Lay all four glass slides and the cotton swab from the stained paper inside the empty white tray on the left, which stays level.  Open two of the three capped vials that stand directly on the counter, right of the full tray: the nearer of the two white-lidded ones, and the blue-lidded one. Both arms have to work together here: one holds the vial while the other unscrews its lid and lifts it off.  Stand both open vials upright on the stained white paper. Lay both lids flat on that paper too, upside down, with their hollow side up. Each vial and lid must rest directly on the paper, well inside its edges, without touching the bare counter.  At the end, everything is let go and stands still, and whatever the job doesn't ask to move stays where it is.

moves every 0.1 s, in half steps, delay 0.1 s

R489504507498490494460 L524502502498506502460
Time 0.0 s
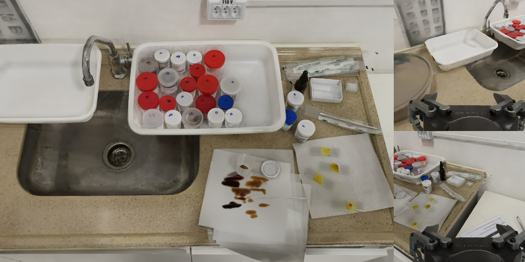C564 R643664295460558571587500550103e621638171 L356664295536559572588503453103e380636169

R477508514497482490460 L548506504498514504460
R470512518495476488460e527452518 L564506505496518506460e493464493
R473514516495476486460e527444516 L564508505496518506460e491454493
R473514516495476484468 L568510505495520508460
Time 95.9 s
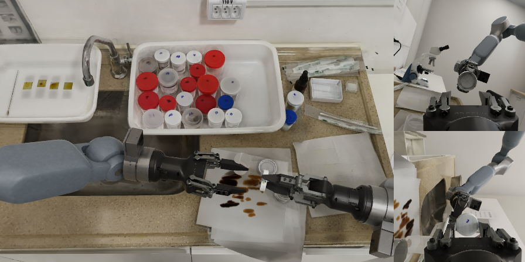C564 R530670304404504527495400499041e635593243 L525674306598493481480470407054e392621284

R496494502497508518490 L492486499495506492500
R496500500497508516490 L492490501495506492500
R496498502497508514490 L494490502496506494500
R498500502497504510490 L496492502496504496500e511494511
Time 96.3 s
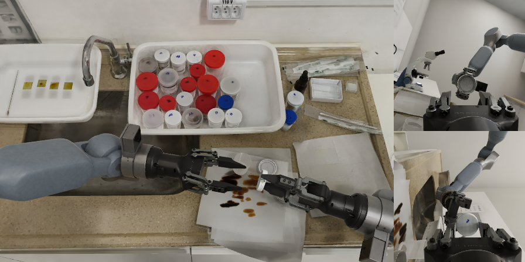C564 R529668305406494532507400501041e635598246 L523671306597487478475468409054e392623285

R496498500499504510490 L496492502496504496500e511492511
R496498502499506512490 L494492498498506496500
R496500500497506512490 L494492502496504494500
R498500500497502508490e502516502 L498494502
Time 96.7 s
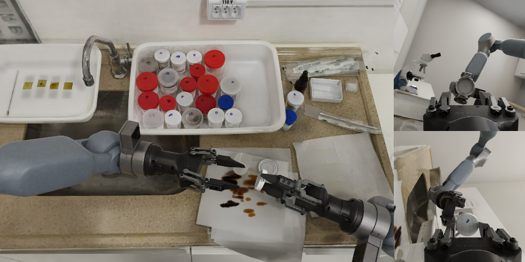C564 R529668305408486536515401501041e635601248 L522669306595483475471467410054e394623286

Re502510494
hold
hold
hold
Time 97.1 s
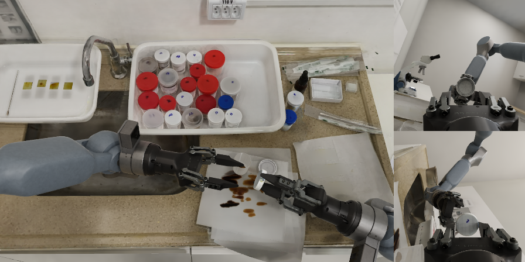C564 R528667305408484537518402502041e635603249 L522669306595482475470466411054e394624286

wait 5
L521494494
L541488487
L541486483
L531488486
Re505506486 L523494492
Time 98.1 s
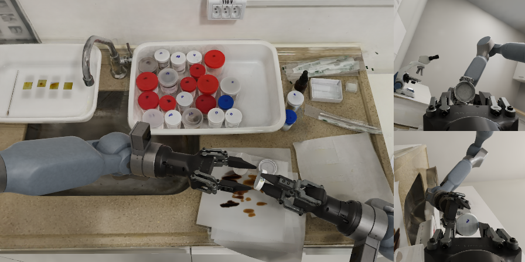C564 R528668305408484537518402502041e635603248 L528667305595482475470466411054e397624288

Re507508485 L521494492
L510496497502500500476e507488507
L502496498502500500476e506488504
L500500500502500502483
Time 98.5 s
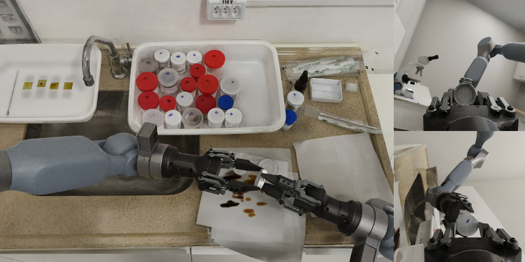C564 R528668305408484537518402502041e636604247 L532666304595482475470466411044e399623289

L500500498500500500490
L500500498500500500490
L500500500500500500490
hold
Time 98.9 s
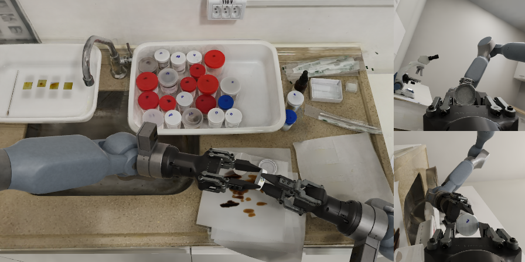C564 R528667305408484537518402502041e636604247 L532666304595482475470466411040e399622290

hold
R500502500500500498514
R500502500500500498513
R521502494500502500510 L492502501
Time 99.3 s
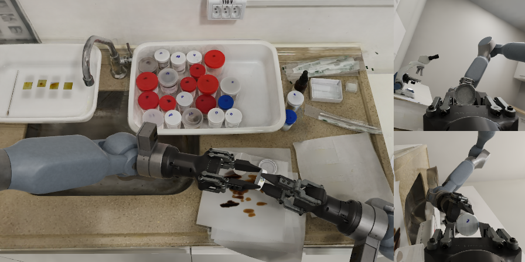C564 R528668305408485537517401502047e636604246 L532666304595482475470466411040e399622290

R541506485 L486504503
R546510496492506495500 L485510507503498508490
R539510509487508489500e524522380 L489514509505496516490
R528502522481512486500e518584301 L500514506508496527490
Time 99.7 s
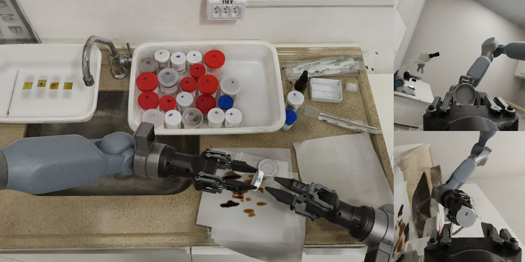C564 R536670303409490539514401506052e638606234 L530668304596486475472466410040e398620289

R520496532477516486500 L506518500509494535490
R513484539477520486500 L508518499509494537490
R511486539477518484500 L508518497509496537490
R508496531475514482500e495494467 L508518497511496537490
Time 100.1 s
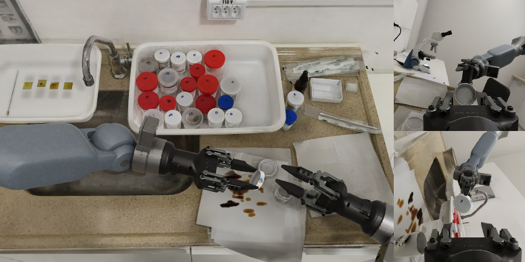C564 R541673310414509550503403524052e639620203 L531673305597512479484466407040e396607288

R509500533473516482500e497490484 L510518497511496535490
R509500533473516482500 L510520495509496535490
R510502531473516482500 L510522495509496537490
R509500533473516482500 L510518497511496537490
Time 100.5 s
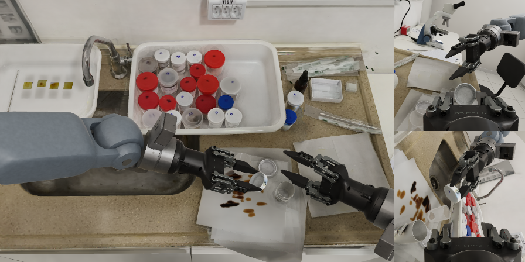C564 R544674317424532556495410544052e638619200 L533678306591538485497471404040e399594288

R507500533474514480500 L510518497511496537490e530448502
R507500533474514480500 L508520497511496537490e536454505
R507498535473514482500 L510518497509496537490
R507500535473514482500 L510518499511496537490
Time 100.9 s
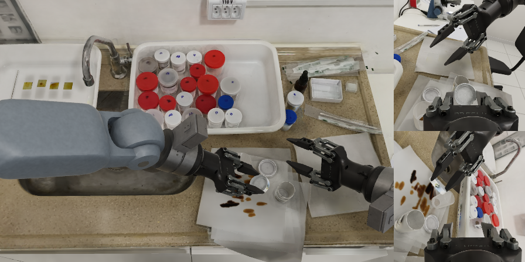C564 R547676324437554556489423563052e639616207 L535683306577563492508478403040e406582289

R509500537474514480500 L510518501511496537490
R513502537474516480500 L510520499511496535490
R515502539474516480500 L510520501511496535490
R515502539474516480500 L508528501510496531490
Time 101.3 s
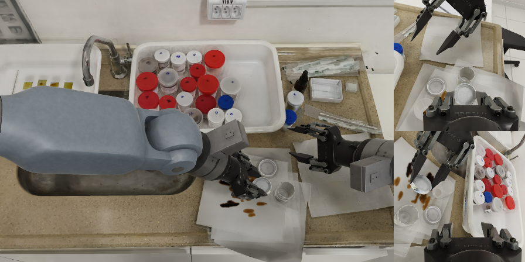C564 R549678330451573548488440579052e640609223 L537688305558581500516488402040e421573291

R517502541474516480500 L509534507508496527490e567496517
R517502541472518480500 L505546508506496521490e554516522
R519502542472518480500 L510550505505498516490
R517502543474516480500 L504552502503498514490
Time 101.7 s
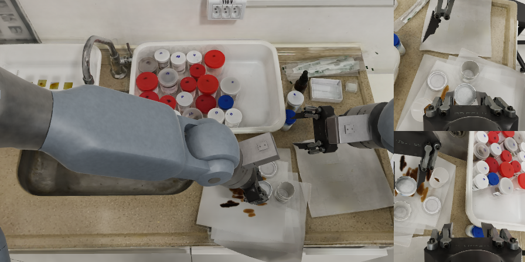C564 R552679337468588536491460591052e636598244 L538696306543590506520497402040e434572294

R519502544474518480500 L504548504503498510490
R519502544474518480500 L500534506502498506490e509532517
R519504544474518480500 L500522502e495532514
R513514541474518480500 L502508504500498498514
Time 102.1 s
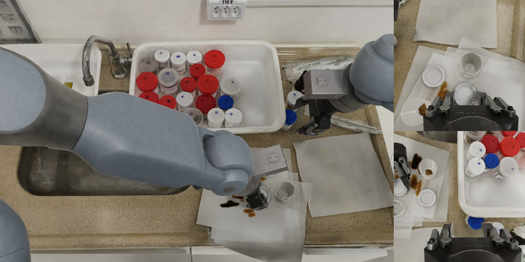C564 R555680344485597520497480598052e625588263 L538704305536593507520499402040e441576297

R507524541473518482500e408456591 L500502506500498498511
R499528534479514484500e414464575 L498470504500498500508
R502522530487510487500 L494446502
R498518522491508491500 L498438504
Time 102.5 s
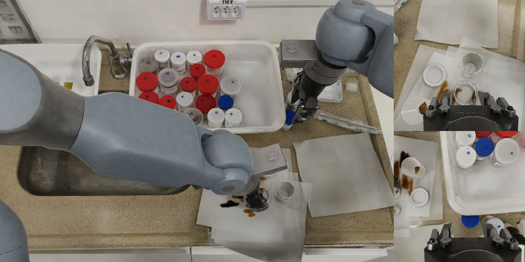C564 R555685351498600504506496600052e609581279 L538702306536593507521499402050e439576297

R501514512492506495500 L496464502
R500504506e471476510 L498472500
Re478468502 L496472500
R504496504 L498468504
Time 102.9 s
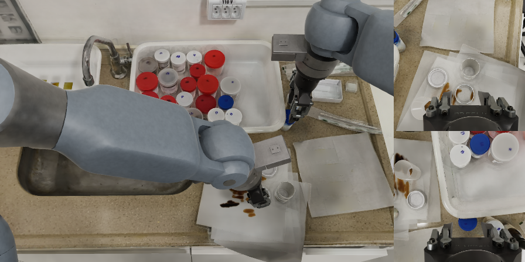C564 R555687352500600499509501600052e603579284 L538694306536593507521499402050e437571294

R504498502 L496476502e501468482
L496480502e505468482
Re480472498 L496486502
Re476466500 L498488500
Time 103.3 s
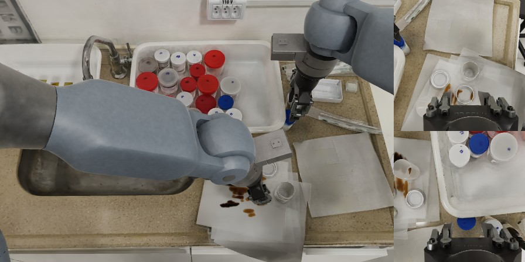C564 R555688352500600499509501600052e601577284 L537689306537593508521500402050e436566291

R504496502 L498488500
L498486500
L498486502e505478486
Re480476500 L500492502e507482489
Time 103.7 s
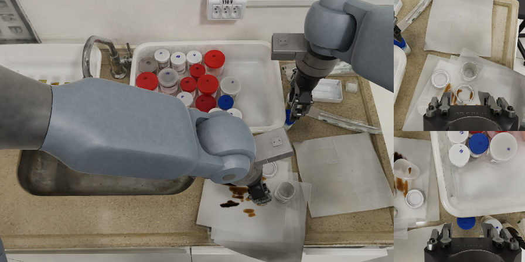C564 R555687353501600500509500600052e599574284 L537687306537593507521499402050e436564290

Re480476500 L498498504
hold
hold
hold
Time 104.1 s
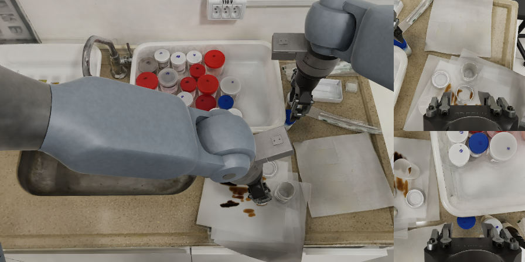C564 R555687353501600500509500600052e597572284 L537687306537593508521500402050e437562289

hold
hold
hold
hold
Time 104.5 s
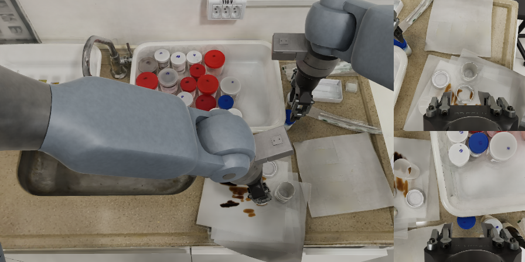C564 R555687353501600500509500600052e597572284 L537687306537593508521500402050e436562289

hold
R498516500 L490500499503500492500
R498532500 L480500498503500486500
R498538498 L469506491501500486500
R498534498e481498513 L471506490501500484500
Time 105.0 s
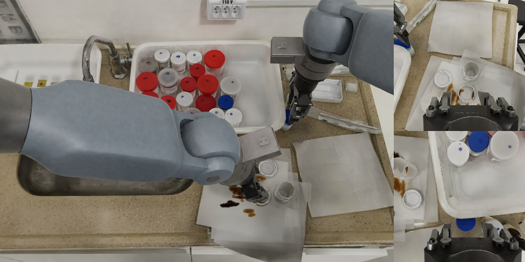C564 R555692353501600500509500600052e596573285 L534686307544589510521500402050e429564288

R498526500e477490510 L471504490503500484500
R506520500 L471504490503500484500
R504508502502500500474 L473504490503502484500
R502504500500500500474 L471506492501500484500
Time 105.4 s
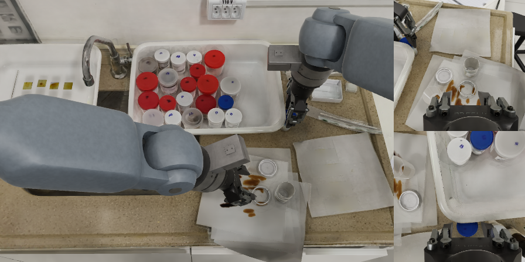C564 R555695353501600500509500600049e593572286 L529686306553584512521501402050e418567287

R502502498500500500481e480484502 L473506490501500484500
R502502498500500500489e476480502 L473504492501500484500
R511500493500500498489 L473504490501500484500
R519500487498500500489 L472504494501500484500
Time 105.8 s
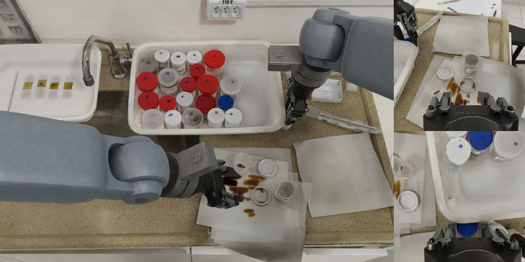C564 R555695353501600501509499600038e591570286 L524686305563576514521500402050e406572283

R521498484 L473504492501500486500
R523494484 L472504494503498484500
R513466483e494460477 L475504492503500484500
R505440482e486444469 L475508492501500484500
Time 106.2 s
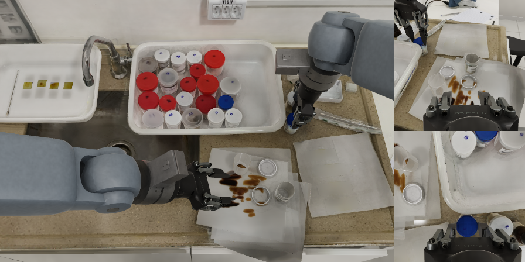C564 R559694350500600500509500600038e593569284 L519687305572568516521501402050e396577279

R501452492 L486504497501500490500
R499456488 L488508497501498492500
R498446478 L490506497503500486500
R488440477502504500490 L488516497501500484500e467546489
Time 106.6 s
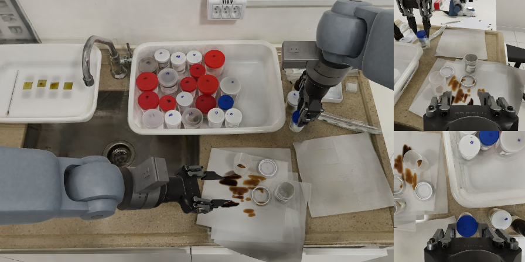C564 R559684347501600499508500600038e592561279 L516687304577561516520500402050e390582276

R482454470502506500490e480454468 L492518499501498484500
R473478460500506500490e474458476 L500520504503498482500
R469492457500506498490 L502524504503498482500
R466500451498508500490 L504528506503498484500
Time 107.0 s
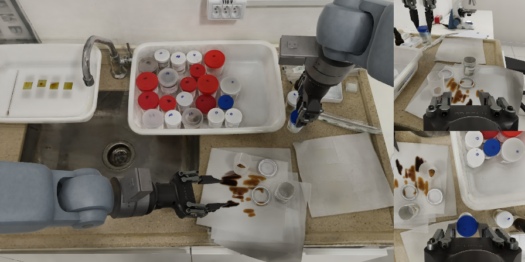C564 R554676340501600500513499599038e589552273 L516691303586549518520500402050e386593276

R462500453500508500490e465466483 L506528506503498484500
R459500455500508500490e455460482 L506524504503500486500
R466502451500508498490 L504522504503500490500
R468502451500508500490 L502512506
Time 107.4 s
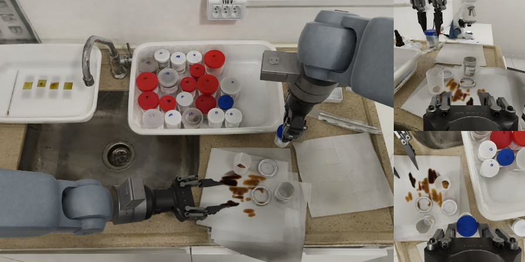C564 R546676332501600500518500598038e585548270 L516695304590540519521500402050e386600278

R464502451498508500490e455466482 L500506504
R464500453500508500490e441460481
R469500457502508498490
R468502453500510498490
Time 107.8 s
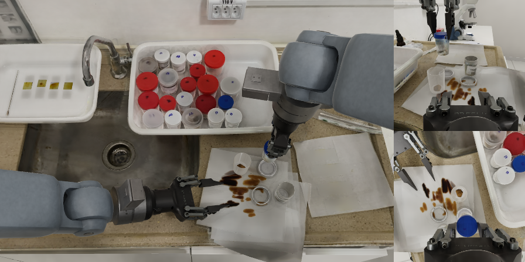C564 R538677323500600500524500597038e578543267 L516696304590539519521500402050e386602279

R466502453498510498490e445470480
R465504455500508500490e434466477
R473506462502508498490
R479516464500508498490
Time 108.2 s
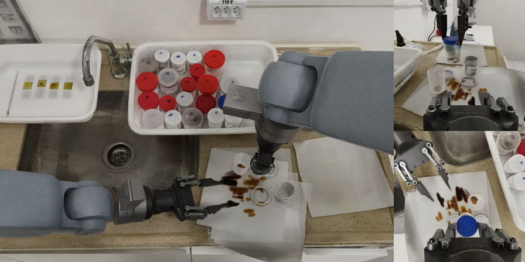C564 R530677314500600500529500596038e571538264 L517696304590539519521500402050e386602279

R478524468
R488538477e465502513
R491546481500504500490e468508522
R501532490
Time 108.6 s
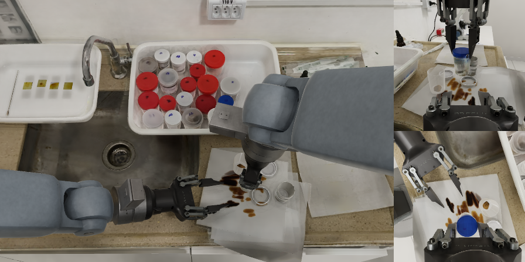C564 R526683308501600500531500595038e566538265 L517696304590539519521500402050e386602279

R502528494
R502528500
R502530496
R504524496
